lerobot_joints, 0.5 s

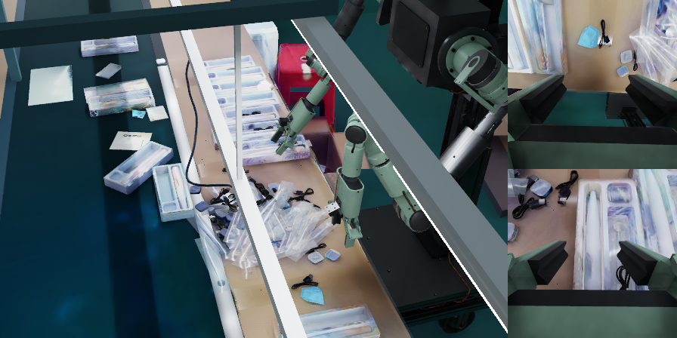R joints 111 -89 -121 -109 -8 97 51, 479 -198 48, 57 -4 -82, -8 -100 -1, 66. L joints 49 82 -88 -109 -32 143 -38, 501 446 200, 1 -1 -100, 1 -100 1, 75. Torso joints 672. Base. Head -15 54. Camera 1070 1572 1363, -22 -77 -61, -96 28 0
{"right_j1.pos": 111.4, "right_j2.pos": -88.6, "right_j3.pos": -121.1, "right_j4.pos": -109.3, "right_j5.pos": -7.6, "right_j6.pos": 97.2, "right_j7.pos": 51.3, "right_grip.pos": 88, "left_j1.pos": 49.4, "left_j2.pos": 81.6, "left_j3.pos": -88.2, "left_j4.pos": -109.3, "left_j5.pos": -31.9, "left_j6.pos": 142.7, "left_j7.pos": -37.5, "left_grip.pos": 100, "t1.pos": 672.3, "forward.pos": 0.0, "left.pos": 0.0, "turn_left.pos": 0.0, "pan.pos": -15.0, "tilt.pos": 53.9}

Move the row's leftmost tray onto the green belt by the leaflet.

{"right_j1.pos": 110.8, "right_j2.pos": -88.5, "right_j3.pos": -122.0, "right_j4.pos": -107.0, "right_j5.pos": -8.1, "right_j6.pos": 94.5, "right_j7.pos": 52.4, "right_grip.pos": 92, "left_j1.pos": 49.4, "left_j2.pos": 81.6, "left_j3.pos": -88.2, "left_j4.pos": -109.3, "left_j5.pos": -31.9, "left_j6.pos": 142.7, "left_j7.pos": -37.5, "left_grip.pos": 100, "t1.pos": 672.3, "forward.pos": 0.0, "left.pos": 0.0, "turn_left.pos": 0.0, "pan.pos": -14.9, "tilt.pos": 53.9}
